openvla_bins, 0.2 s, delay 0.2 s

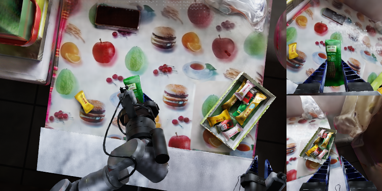R 383 209 932, 29 -73 62, 94 35 -2, 33. L -18 6 958, -9 -60 80, 93 -34 -15, 42. Camera 1084, 0 -4 -100

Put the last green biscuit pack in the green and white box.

128 128 128 128 128 128 81 141 131 130 130 131 144 90
